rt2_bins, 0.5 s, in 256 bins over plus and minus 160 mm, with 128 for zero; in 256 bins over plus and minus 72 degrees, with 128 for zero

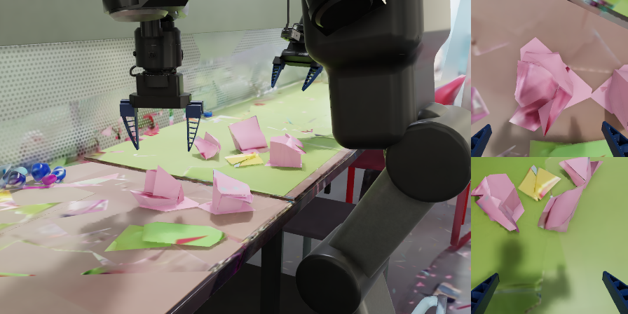R 333 -332 168, 5 62 -79, 100 -9 -1, 101. L 326 228 117, 0 0 -100, -88 -48 0, 101. Camera -302 913 373, 53 -80 -29, -83 -55 0

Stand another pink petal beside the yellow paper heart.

0 128 128 128 128 128 128 1 129 125 69 128 130 129 0
